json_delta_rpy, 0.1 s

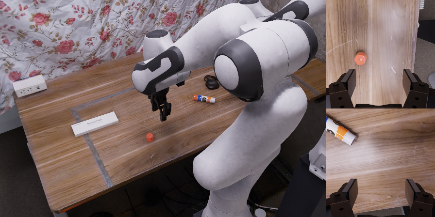R 437 -125 172, -1 0 -100, -18 -98 0, 55. L 393 269 180, -1 -1 -100, -100 -1 1, 55. Camera -398 695 1032, 64 -36 -68, -49 -87 -1

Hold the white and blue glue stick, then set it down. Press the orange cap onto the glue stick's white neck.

{"right": {"position": {"x": 6.6, "y": 6.5, "z": -6.3}, "rotation": {"roll": 0.3, "pitch": -0.1, "yaw": 4.2}}, "left": {"position": {"x": 4.0, "y": 1.2, "z": -7.4}, "grip": 0.65}}
